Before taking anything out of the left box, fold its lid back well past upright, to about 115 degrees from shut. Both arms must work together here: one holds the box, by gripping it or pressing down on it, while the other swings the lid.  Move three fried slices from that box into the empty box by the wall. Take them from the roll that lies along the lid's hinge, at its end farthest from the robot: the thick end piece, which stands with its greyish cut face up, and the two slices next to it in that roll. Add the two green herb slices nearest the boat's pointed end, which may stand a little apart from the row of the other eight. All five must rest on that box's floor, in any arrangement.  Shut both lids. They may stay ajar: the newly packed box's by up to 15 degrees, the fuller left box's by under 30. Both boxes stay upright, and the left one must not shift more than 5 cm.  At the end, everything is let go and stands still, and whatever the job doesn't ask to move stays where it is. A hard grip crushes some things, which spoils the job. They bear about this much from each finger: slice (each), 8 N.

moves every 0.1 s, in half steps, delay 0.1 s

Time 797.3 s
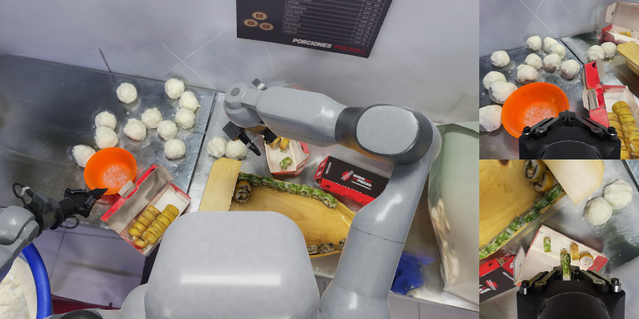C564 R522765397525594523436498577013e568647333 L404776362546565560580499440000e351688239

R513532501
R513530501
R514530503
R512530504
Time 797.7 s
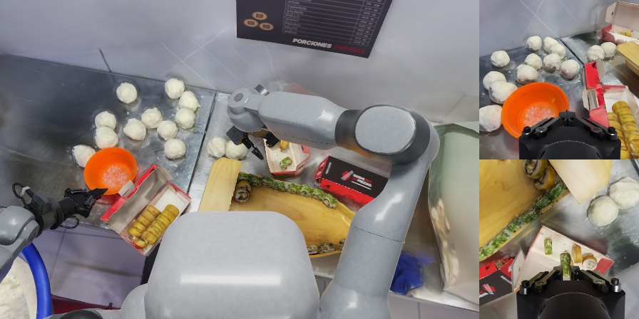C564 R524771398525594523436498577013e568650334 L404776362546565560580499440000e351688239

R513530501
R513530501
R514530503
R514530503
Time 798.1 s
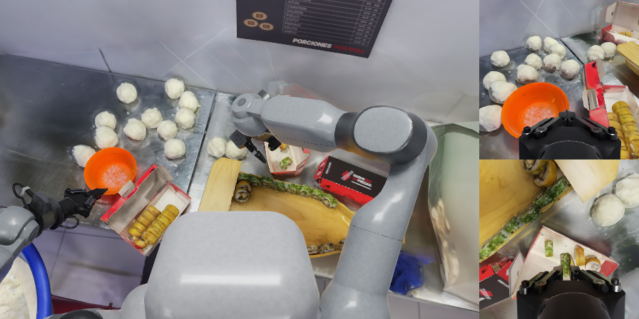C564 R526776398525594523436498577013e569653335 L404776362546565560580499440000e351688239

R514528503
R511530502499500503500
R509530503
R512530504
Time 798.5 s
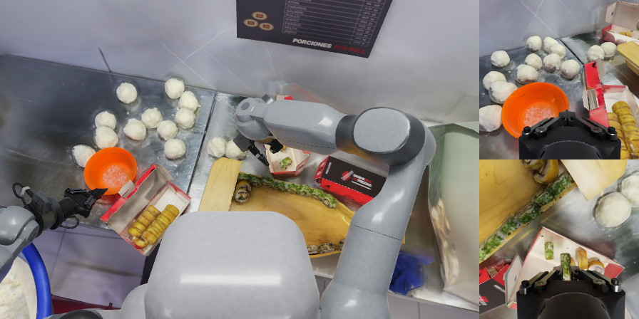C564 R528782399524594523436498577013e570656336 L404776362546565560580499440000e351688239

R509530503
R509532503
R511532502
R508524502
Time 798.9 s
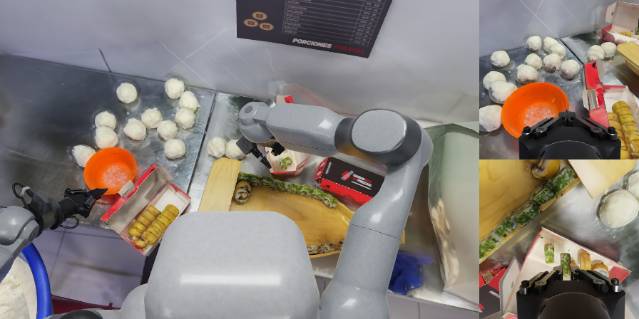C564 R529788399523595523436498577013e570660337 L404776362546565560580499440000e351688239

R505522504
R503524505
R505526504
R504526502
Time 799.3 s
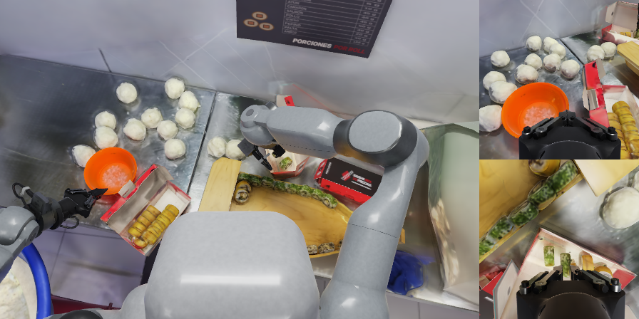C564 R530792400523595522436498577013e570663338 L404776362546565560580499440000e351688239

R502522503
R502520503
R503518505
R502512503
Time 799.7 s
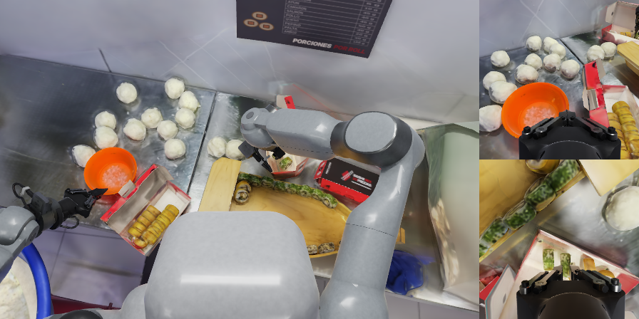C564 R530796400524595522436498577013e569665339 L404776362546565560580499440000e351688239

R501510502
R502512503
R502514503
R501512502
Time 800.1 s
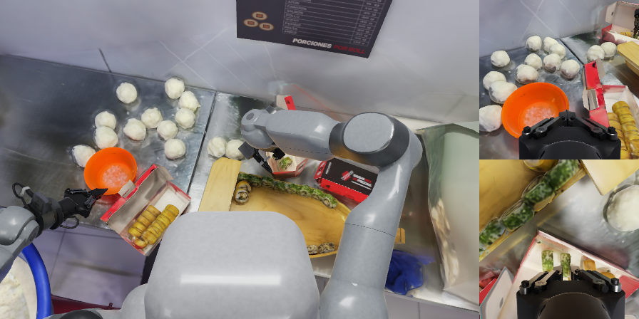C564 R531798401524595522436498577013e568667340 L404776362546565560580499440000e351688239

R501510502
R502510503
R502512503
R502512503
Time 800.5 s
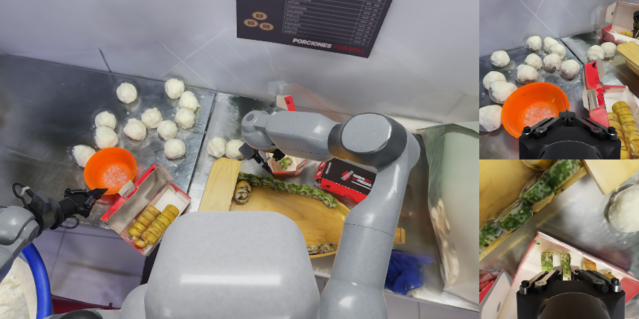C564 R531800401524595522436498577013e568668340 L404776362546565560580499440000e351688239

R501508502
R501508502
R501508502
R502510503
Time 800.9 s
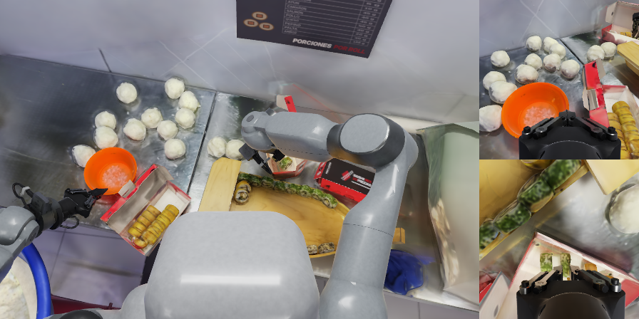C564 R531802401524595522436498577013e568669341 L404776362546565560580499440000e351688239

R502510503
R502510503
R501510502
R501506502502500499511
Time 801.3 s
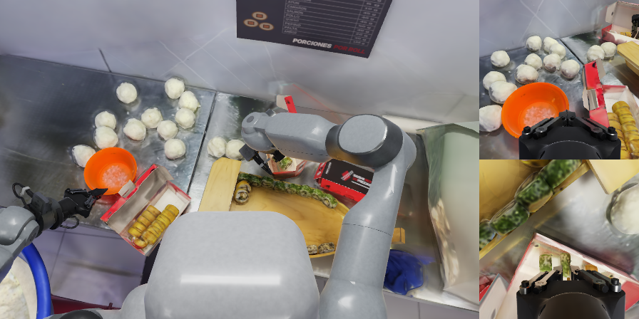C564 R531803402524595522436498577013e567670341 L404776362546565560580499440000e351688239

R501504502502500499511
R502502499500498500508
hold
hold
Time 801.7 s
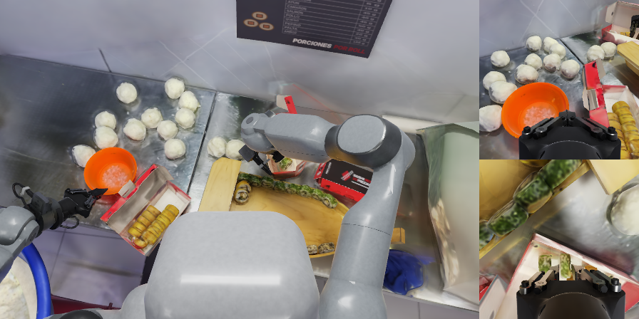C564 R531804402524594523436498577022e567671341 L404776362546565560580499440000e351688239

hold
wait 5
R499490498
R498478497
R499470496
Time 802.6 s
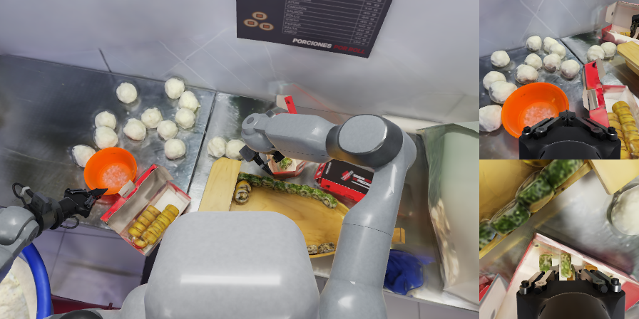C564 R531803402524594523435497576023e567670341 L404776362546565560580499440000e351688239

R498468494
R497468495
R495478496
R498478497
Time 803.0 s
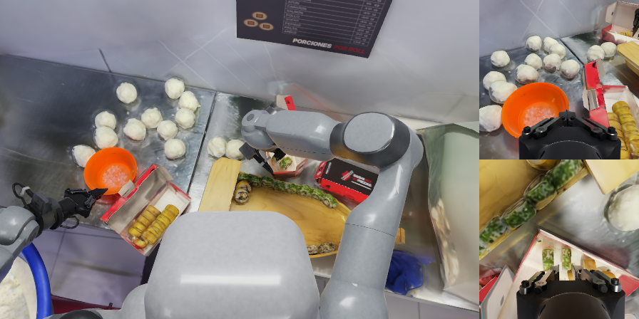C564 R531797401524594523435497576023e569666339 L404776362546565560580499440000e351688239

R499474496499498498500
R500468500499496498500
R500468500500496500500
R502468499502496499500
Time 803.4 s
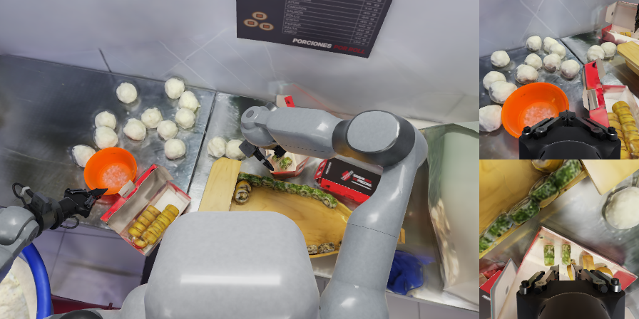C564 R531792400524594523434498575023e569662338 L404776362546565560580499440000e351688239

R502474499
R502476499502494499494
R503472501501492497494
R506470501499492498488
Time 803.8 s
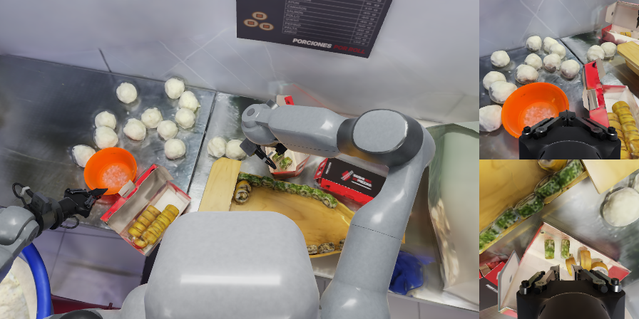C564 R531787400524594525431498572020e571658337 L404776362546565560580499440000e351688239

R505468504502492499490
R507470503502494499491
R506470501501494497494
R506468501501492497495
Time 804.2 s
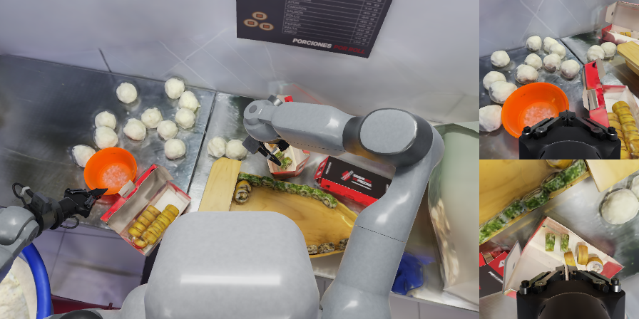C564 R532781401523594527427498568004e572654334 L404776362546565560580499440000e351688239

R504472502502492499500
R511474502502494499500
R516476502501492497500
R517474504501492497500
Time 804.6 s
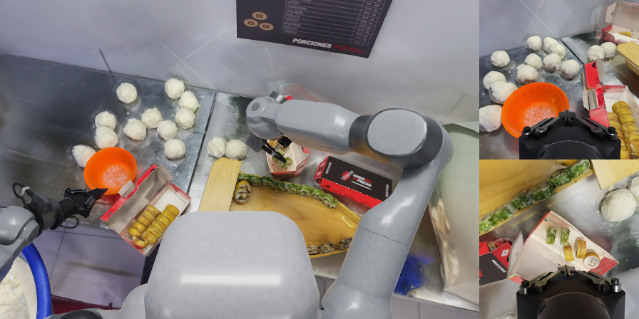C564 R533775401522593529423499564000e574650332 L404776362546565560580499440000e351688239

R517472504501492497500
R517472504501492497500
R517472504502492499500
R516474502502492499500
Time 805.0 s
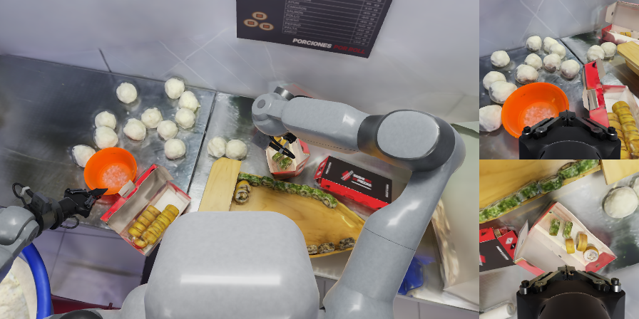C564 R535770402522593531419500558000e577647329 L404776362546565560580499440000e351688239

R521482503502494499500
R527488504502494499500
R531492504501494497500
R529490505501494497500
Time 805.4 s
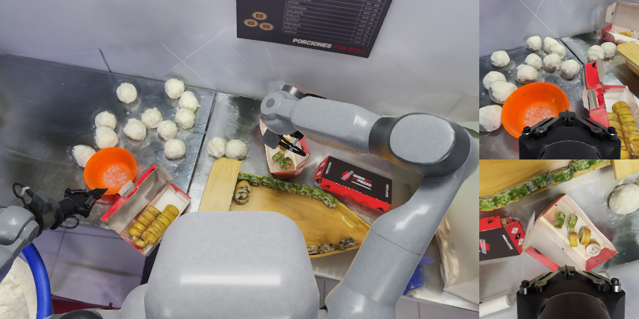C564 R540767403521592533415500553000e581645326 L404776362546565560580499440000e351688239

R528490506502494499500
R529490505502494499500
R530492502
R523494502500496500500
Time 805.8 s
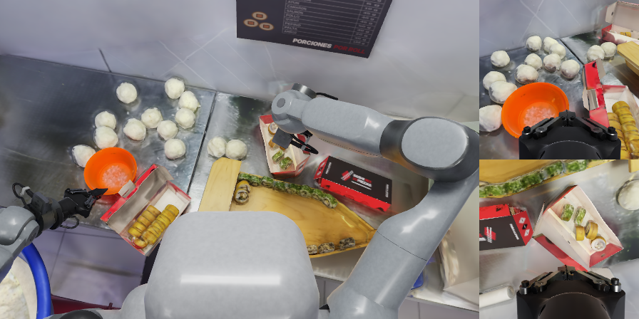C564 R545765404521591535413501549000e584643323 L404776362546565560580499440000e351688239

R521504503
R523514502
R524520501
R523522499
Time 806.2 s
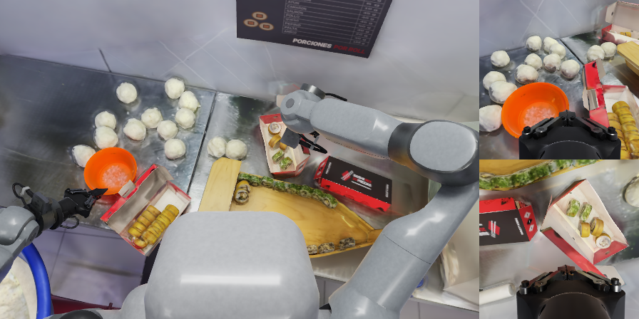C564 R550766405520591536412501548000e587644321 L404776362546565560580499440000e351688239

R524522501
R523522502
R509524499 L507508496
R495526496 L513518491
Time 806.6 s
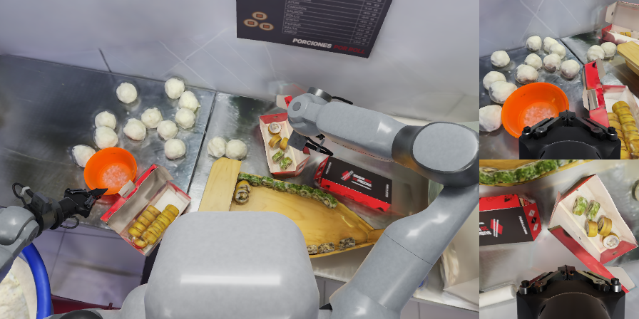C564 R554770405520591535412501548000e588646322 L404777362546565561580500440000e351688239

R486528497 L522524486
R484530498 L522522486502502499500
R486524500 L518518488
R480512499 L518516488
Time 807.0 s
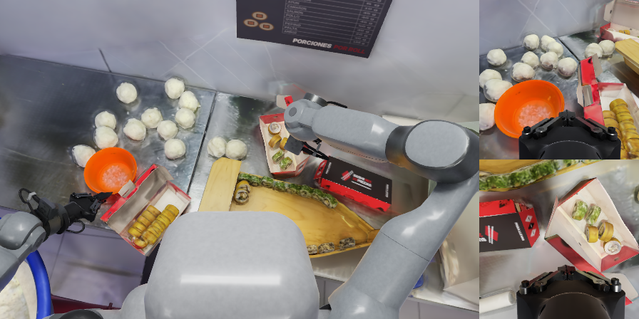C564 R552775404520591535412501548000e587648324 L407781360546564561580500440000e351688240

R471502500 L521512489
R466500496 L522512486
R466502496 L522512486
R468502495 L522512486
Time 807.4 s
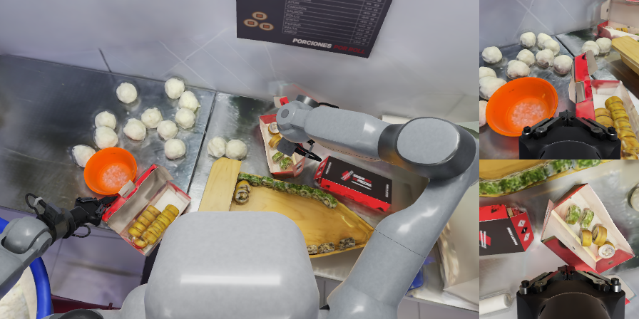C564 R547776404520591536412501548000e584649326 L410783358546564562580500440000e350688241

R478502495 L520510487
R478506495 L521506481
R473510496 L519494485
R468512495 L520490482
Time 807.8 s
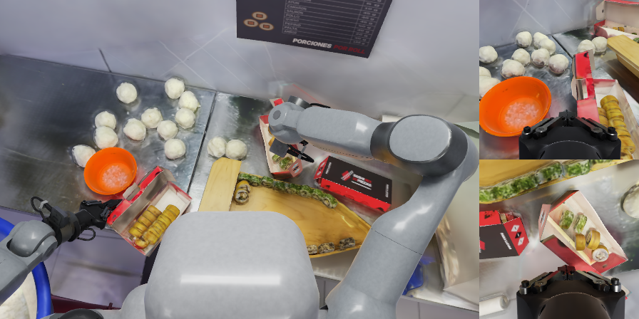C564 R542776404520591536412501548000e581649328 L414784356546564561580500440000e350687241

R469510496 L521488484
R468510495 L521488484
R479508497 L514490488
R481512496 L514496488
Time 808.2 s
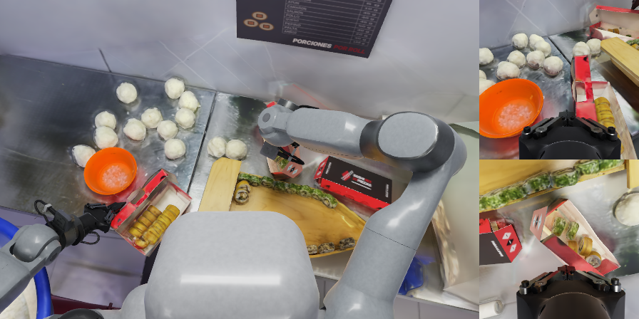C564 R537778403520591535412501548000e578650330 L417782353546564561580500440000e351688238

R479516497 L517498486
R473520496 L523498480
R473520496 L523498480
R472520494 L523498480
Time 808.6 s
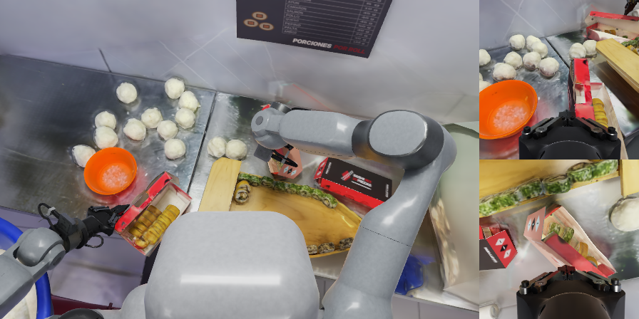C564 R533781403520591535412501548000e575652332 L420781351546564561580500440000e351687237

R481514496 L516500487
R483514496 L516504485
R483518499 L520508482
R482522498 L526508478
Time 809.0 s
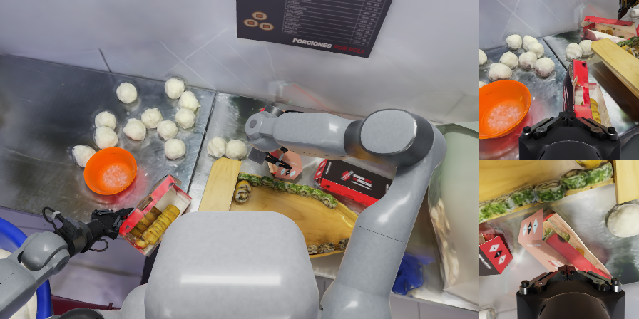C564 R530784402520591535412501548000e572654334 L424781348546564561580500440000e351687236

R482522498 L527508480
R483518496 L522506483
R486516497 L521510484
R487516499 L521516484
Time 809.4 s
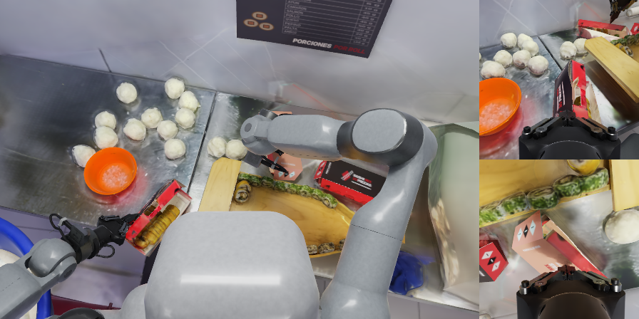C564 R527788402520591535412501548000e570656336 L428783345546564561580500440000e351687237

R487516499 L524518482
R489516498 L524518482
R492512498e503518505 L517512486
R492512498e503520505 L516516487
